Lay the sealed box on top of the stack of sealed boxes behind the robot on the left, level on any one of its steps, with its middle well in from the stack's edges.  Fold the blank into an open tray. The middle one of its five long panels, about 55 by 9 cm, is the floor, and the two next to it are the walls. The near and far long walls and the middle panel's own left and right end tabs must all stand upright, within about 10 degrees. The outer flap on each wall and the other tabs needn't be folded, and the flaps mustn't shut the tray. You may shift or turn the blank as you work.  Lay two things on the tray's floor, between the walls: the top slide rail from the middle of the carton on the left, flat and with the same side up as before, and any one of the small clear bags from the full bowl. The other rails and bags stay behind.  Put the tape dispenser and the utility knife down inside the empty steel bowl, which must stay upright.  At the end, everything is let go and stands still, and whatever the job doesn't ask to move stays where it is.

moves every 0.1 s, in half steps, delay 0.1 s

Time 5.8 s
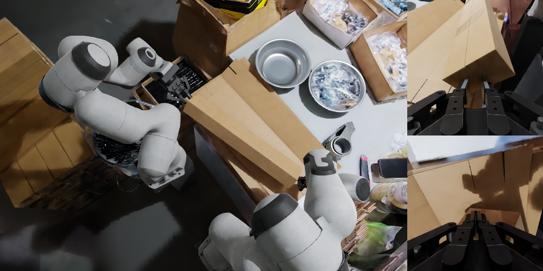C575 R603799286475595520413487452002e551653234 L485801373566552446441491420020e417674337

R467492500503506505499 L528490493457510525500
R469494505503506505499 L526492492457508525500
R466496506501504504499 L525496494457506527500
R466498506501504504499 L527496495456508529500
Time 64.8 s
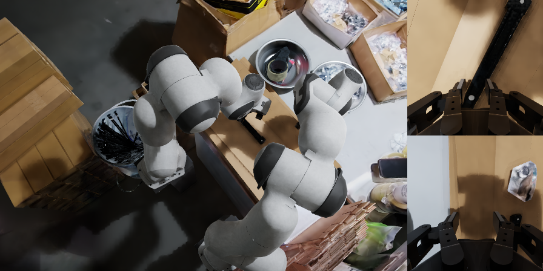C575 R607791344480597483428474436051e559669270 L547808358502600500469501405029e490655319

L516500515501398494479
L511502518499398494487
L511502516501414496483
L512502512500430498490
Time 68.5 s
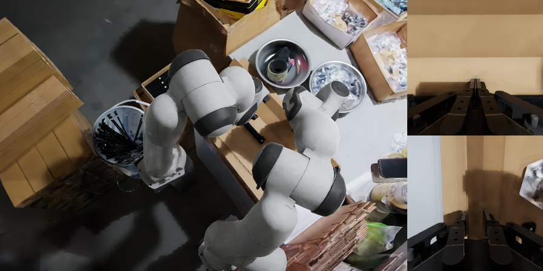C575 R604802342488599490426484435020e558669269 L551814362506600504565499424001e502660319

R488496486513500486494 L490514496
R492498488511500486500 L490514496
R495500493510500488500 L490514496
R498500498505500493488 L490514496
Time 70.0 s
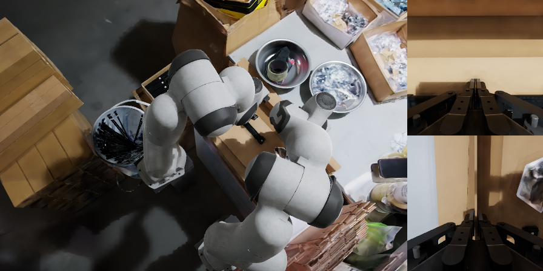C575 R602800340499600500425500434004e553663263 L551814362506600504565499424001e502660319

R484476485 L490514496
R481474482 L490514496
R479480482 L490514496
R479484480 L490514496
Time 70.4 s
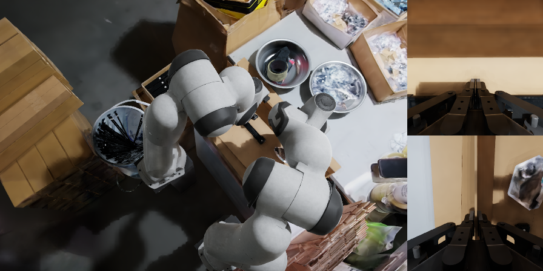C575 R599797337499600501425500434004e552661259 L551814362506600504565499424001e502660319

R476486477 L490514496
R474490477 L490514496
R474496477 L490514496
R474498477 L490514496
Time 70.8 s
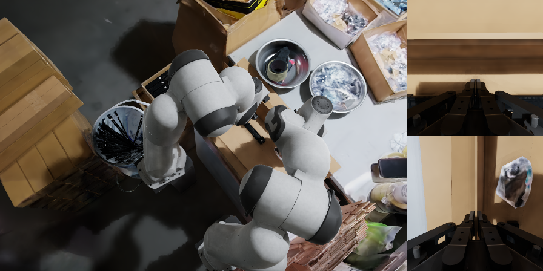C575 R595794334499600501425500434004e550658255 L551814362506600504565499424001e502660319

R481502482 L490514496
R490502490 L490514496
R497504495 L490514496
R497504495 L490514496
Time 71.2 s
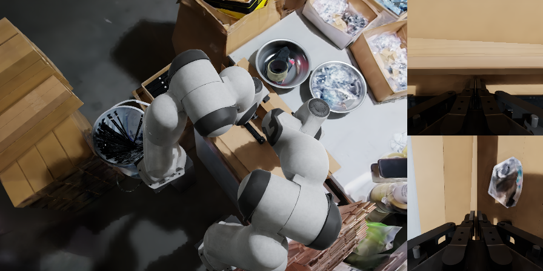C575 R592794332499600501425500434004e549657252 L551814362506600504565499424001e502660319

R497504495 L490514496
R497504495 L490514496
R497504495 L490514496
R497504495 L490514496
R496502497 L490514496
R496500497 L490514496
R496500497498500500514 L490514496
R496500497498500500514 L490514496
R496500497498500500513 L490514496
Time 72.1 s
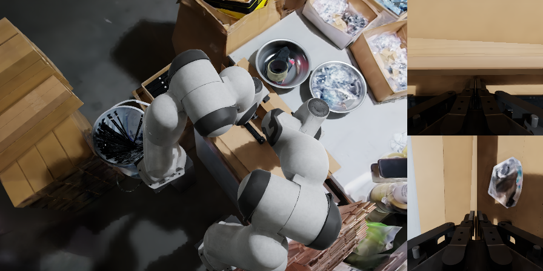C575 R592794331500600500425500433010e549657252 L551814362506600504565499424001e502660319

R502496502 L490514496
R502496502 L490514496
L490514496
L490514496
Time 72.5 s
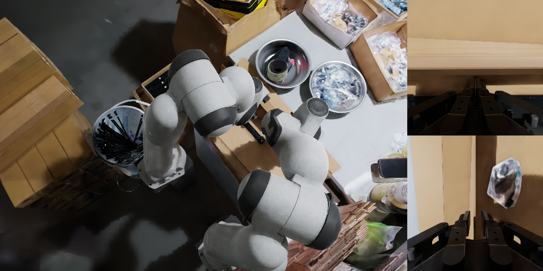C575 R592794331500600500425500433018e548657251 L551814362506600504565499424001e502660319

L490514496
L490514496
L490514496
L490514496
R498472498 L490514496
R496444497 L490514496
R465430480502500498507 L490514496
R436440460502500498507 L490514496
R400478444503500496506 L490514496
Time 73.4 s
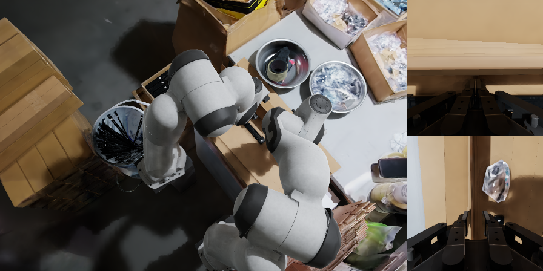C575 R588783329500600501425501434023e545654242 L551814362506600504565499424001e502660319

R393498440505500495500 L490514496
R391512438505500493500 L490514496
R391512438507500493500 L490514496
R402534444505500495500 L490514496
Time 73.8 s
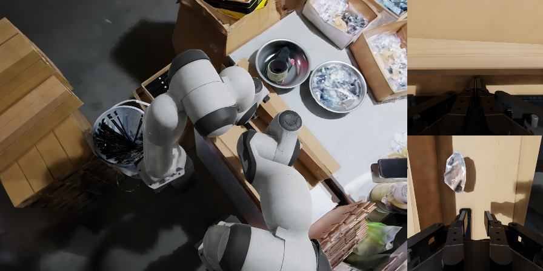C575 R566783316504600503426505433026e538651226 L551814362506600504565499424001e502660319

R415564451 L490514496
R445602466 L490514496
R467614482504502499500 L490514496
R485598491 L490514496
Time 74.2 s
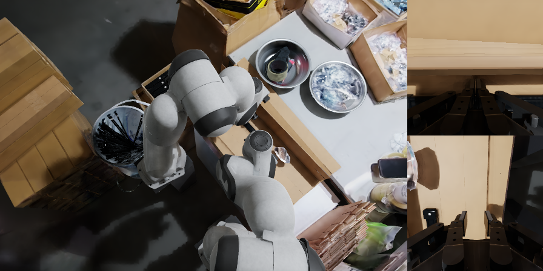C575 R551797306506600505426507434026e536651226 L551814362506600504565499424001e502660319

R489574494 L490514496
R498528502 L490514496
R501508504 L490514496
R499498504 L490514496
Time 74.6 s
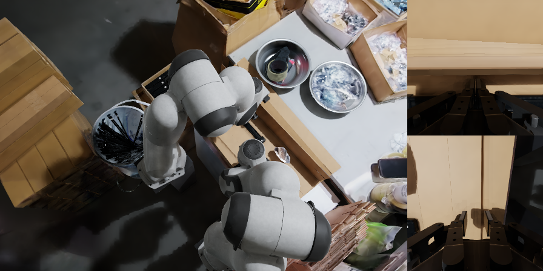C575 R549809305506600506425509434026e540653243 L551814362506600504565499424001e502660319

L490514496
L490514496
L490514496
L490514496
L490514496
L490514496
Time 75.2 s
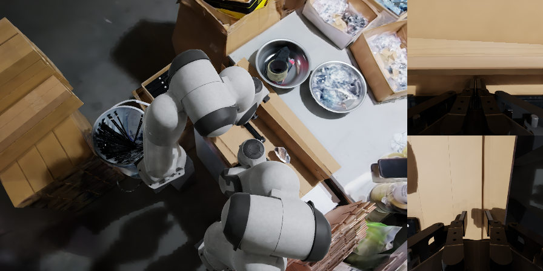C575 R549809305506600506425509434026e541653244 L551814362506600504565499424001e502660319

L490514496
R500518500 L490514496
R500538500 L490514496
R502538502 L490514496
R503522505 L490514496
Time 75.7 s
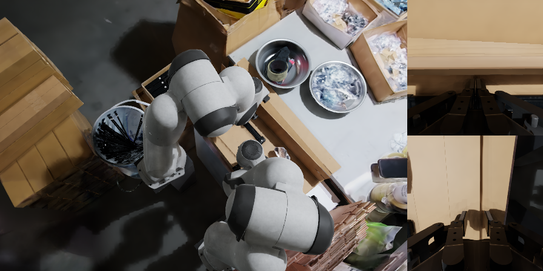C575 R548813305506600506425508434026e543655248 L551814362506600504565499424001e502660319

R499504506 L490514496
R500500500 L490514496
R500500500 L490514496
L490514496
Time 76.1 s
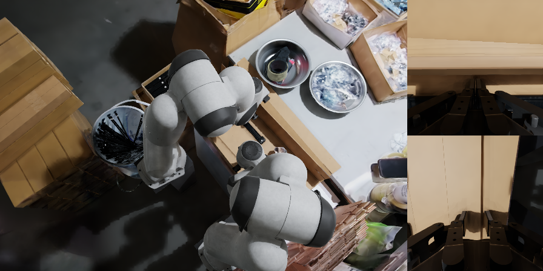C575 R549815305507600506425509434026e545656251 L551814362506600504565499424001e502660319

L490514496
L490514496
L490514496
L490514496
L490514496
L490514496
R500502500 L490514496
R500504502 L490514496
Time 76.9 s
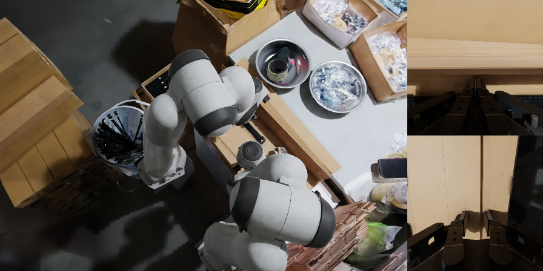C575 R549814305506600506425509434026e545656251 L551814362506600504565499424001e502660319

R500504502 L490514496
R502506502 L490514496
R502504502 L490514496
R500506502 L490514496
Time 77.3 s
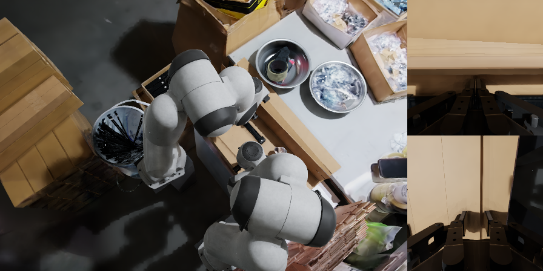C575 R549815305506600506425509434026e545656251 L551814362506600504565499424001e502660319

R500506502 L490514496
R500500500 L490514496
L490514496
L490514496
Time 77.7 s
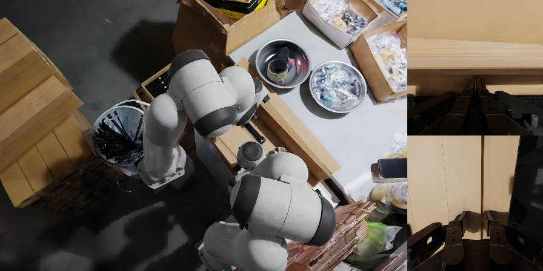C575 R549815305506600506425509434026e545656252 L551814362506600504565499424001e502660319

L490514496
L490516496
L490516496
R508500510 L490514496
R517500517 L490514496
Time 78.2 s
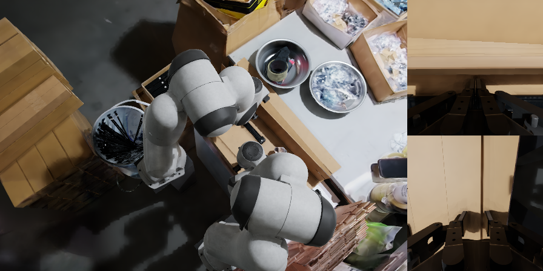C575 R549815305506600506425509434026e545656252 L551814362506600504565499424001e502660319

R516494515 L490514496
R505490505 L490516496
R505478507503500494500 L491516494
R507472507506500491500 L491516494
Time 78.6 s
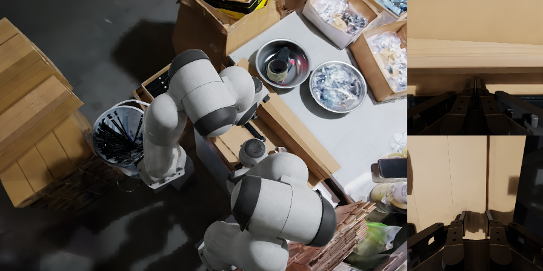C575 R550814306506600506425508434027e545656251 L551814362507600504565499424001e502660319

R502476502505500493500 L491516494
R494484497 L490516496
R494502497 L490516496
R496514499502500498500 L490516496
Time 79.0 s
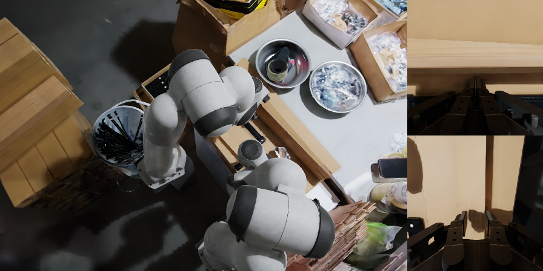C575 R550810306510599508426513434027e543654246 L551814362507600504565499424001e502660319

R509510508505500497500 L491516494
R516502513505500497500 L491516494
R514484515505500497500 L490516496
R514476515505500495500 L489516494
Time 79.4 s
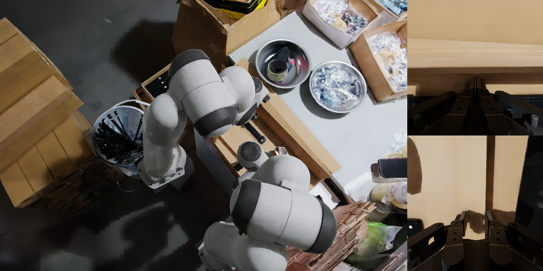C575 R551812307511599510426515434027e545655248 L551814363507600504565499424001e502660319

R517476519503500496495 L489516494
R519484520500500500495 L489516494
R519496518492500509493 L489516494
R518502513489500514500 L489516494
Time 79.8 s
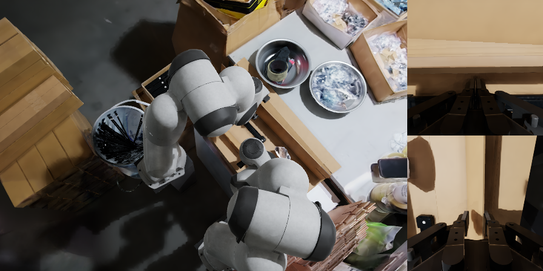C575 R554808310512599510426516434022e543654245 L551814363507600504565499424001e502660319

R516502513485500518490 L489516494
R514502515482500521493 L489516494
R508502512487500514484 L489516494
R503500509497500508489 L489516494
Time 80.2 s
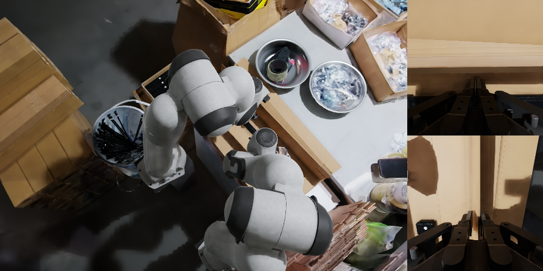C575 R557808312501600501425501434009e542654246 L551814363507600504565499424001e502660319

R498502500502500498493 L489516494
R496502497 L489516494
R496502497 L489516494
R496502497 L489516494
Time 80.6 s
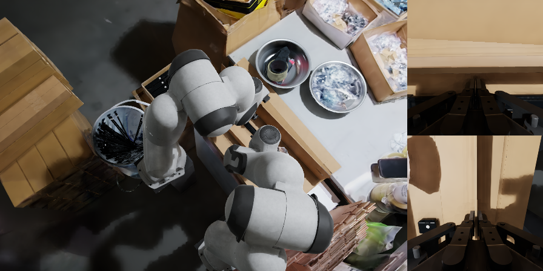C575 R557808313500600501425501433004e542654247 L551814363507600504565499424001e502660319

R496502497 L489516494
R496502497 L489516494
R496502497 L489516494
R496502497 L489516494
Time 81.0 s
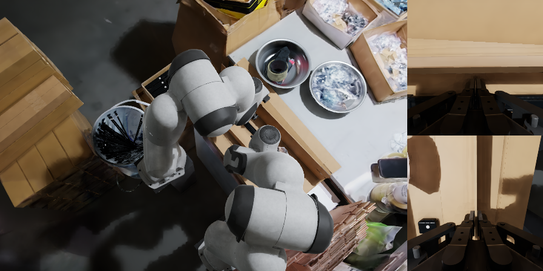C575 R557808313500600501425501434004e542654247 L551814363507600504565499424001e502660319

R498490498 L489516494
R500478500 L489516494
R502468502 L489516494
R504468503 L489516494
R507472505 L489516494
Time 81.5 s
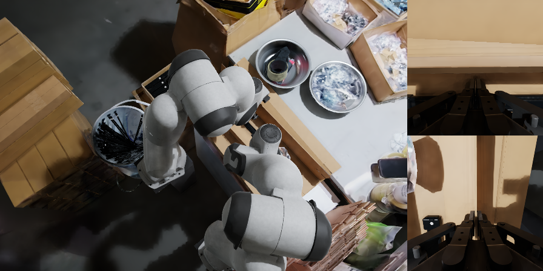C575 R557804313501600501425501434004e541653243 L551814363507600504565499424001e502660319

R509474508 L489516494
R512472510 L489516494
R514472513 L489516494
R518474515 L489516494
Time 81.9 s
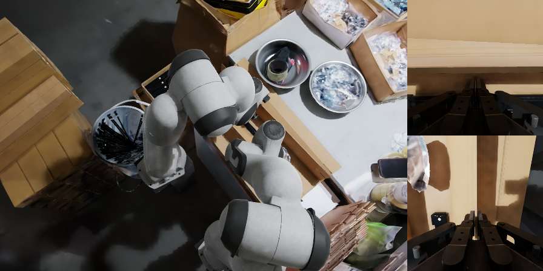C575 R559800314501600500425501434004e539652239 L551814363507600504565499424001e502660319

R519476518 L489516494
R523480520 L489516494
R525482521 L489516494
R526486523 L489516494
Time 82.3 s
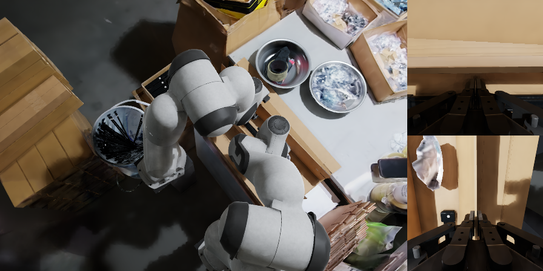C575 R562796317500600500425500434004e539652238 L551814363507600504565499424001e502660319

R528488523 L489516494
R528494525 L489516494
R530496526 L489516494
R519502518 L489516494
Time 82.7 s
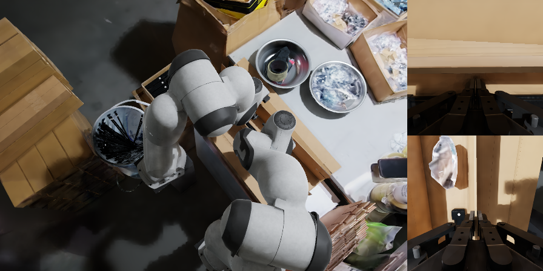C575 R566793321500600500425500434004e540652239 L551814363507600504565499424001e502660319

R509504508 L489516494
R502504502 L489516494
R502504500 L489516494
R502504500 L489516494
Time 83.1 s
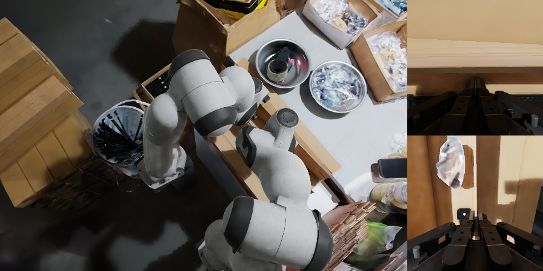C575 R568793322500600500425501434004e541652240 L551814363507600504565499424001e502660319

R502504500 L489516494
R502504500 L489516494
R502504500 L489516494
R502504500500500500516 L492508497
R502504500500500500516 L498502498
R504476501500500500514 L498486500
R505442505502498500506 L500468502
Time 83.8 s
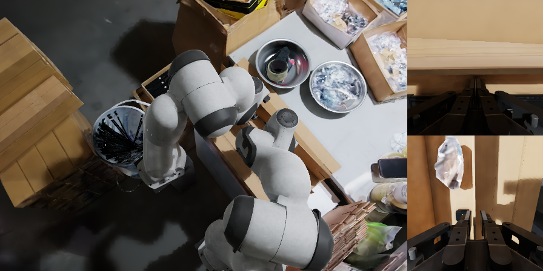C575 R568794322500600500425500434017e540652239 L551814362505600504565500424001e501659319

R537436474502466500500 L490456512
R569456443502436500500 L476460522
R599490424504424501500 L456474545498500500514
R598498426506418501500 L447480560496500499506
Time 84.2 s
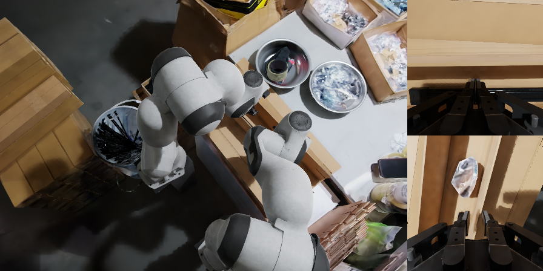C575 R577784315500600501449501414020e538651229 L548806366505600504565499424002e492655319

R596498430506412501506 L439490570494500501509
R603498421506408499506 L439496570
R610496416506404499506 L441500569494502499509
R613498412506400499500 L439502570494502499505
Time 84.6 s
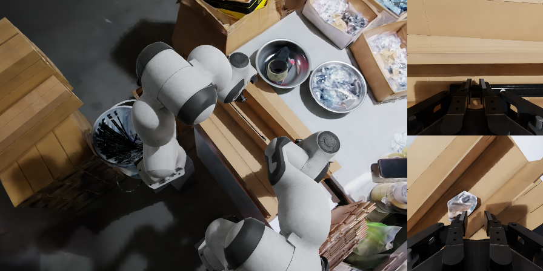C575 R594784302498600504502504400026e540651224 L535804380505600500565497425013e486654323

R615510411506400499500 L438500572494500499509
R620522407506398501500 L442500573496500501505
R604566417504424501500e561510559 L448502564496502501508
R586602428504448501500e574520600 L450502562496502501500
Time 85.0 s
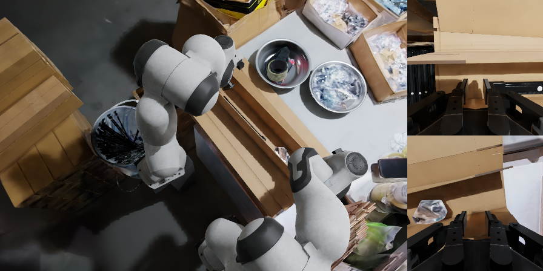C575 R611786289496600506553507415028e546651225 L522804394505600496565494425023e487655327

R562608448502474498500e568524609 L461500550496500499507
R536592470500490498500e556528597 L466500541
R514536500 L484502520
R503500509 L499502508
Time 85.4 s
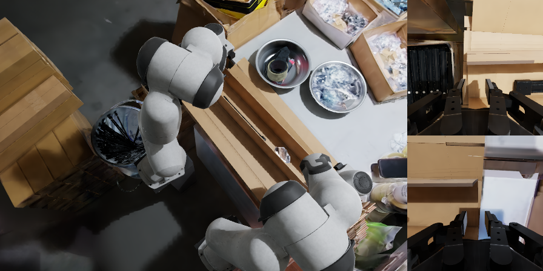C575 R621805279495600505566507425028e557655241 L514804403505600494565492425030e488657331

R505490497 L504502501
R503496494
hold
hold
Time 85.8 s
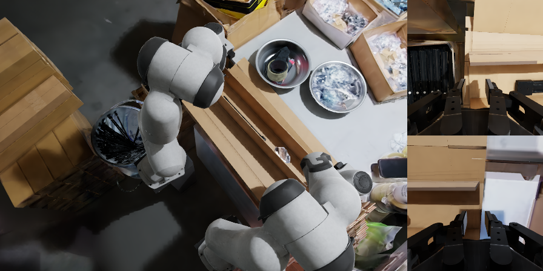C575 R621804280495600506566508425028e557656242 L514804403505600494565492425030e489657331

hold
hold
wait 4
R498524502 L502524500
R495548505 L504548501
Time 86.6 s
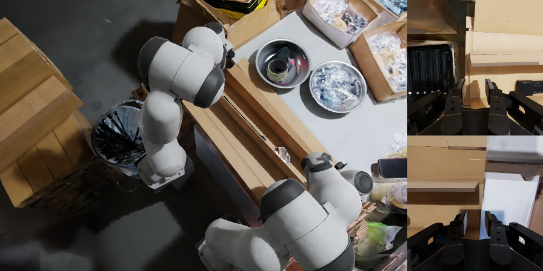C575 R622804280495600506566508426028e557656243 L514805404505600494565492425030e490658332

R497558508 L504556501
R498548510 L506542501
R501522506 L504518503
R502510500 L498510502
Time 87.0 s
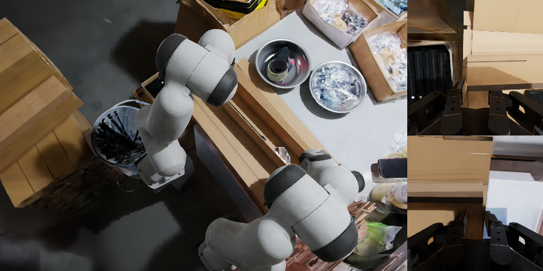C575 R620814281495600506567508426028e561660251 L515814403505600494565492425030e498662336

R502508500 L500506500
R500510502 L502506500
R500510500 L502504500
R502506500
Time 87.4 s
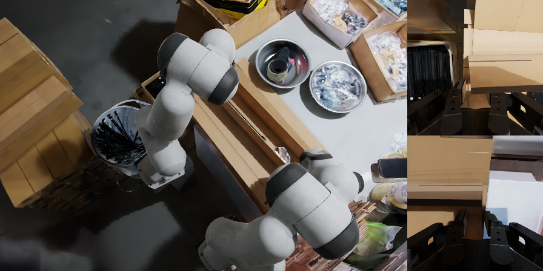C575 R620815280495600506567508426028e562661252 L515815403505600494565492425030e499663337

hold
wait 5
R494500509 L507502495
R487498516 L513502486
R487490514 L513494486
